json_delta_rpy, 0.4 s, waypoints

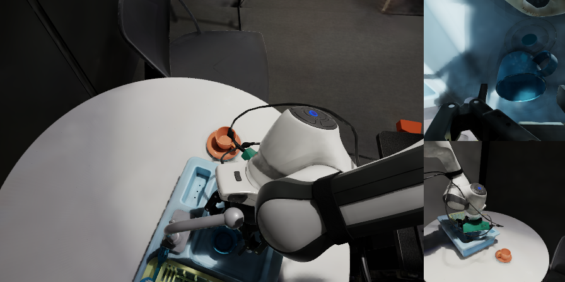R 628 44 87, 29 40 -87, -82 57 -1, 76. Camera 652 127 721, 4 -45 -89, -100 -10 0

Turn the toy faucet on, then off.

{"arm": {"position": {"x": 7.4, "y": -25.1, "z": 57.0}, "rotation": {"roll": -3.4, "pitch": -3.2, "yaw": 9.1}, "grip": 0.80}}
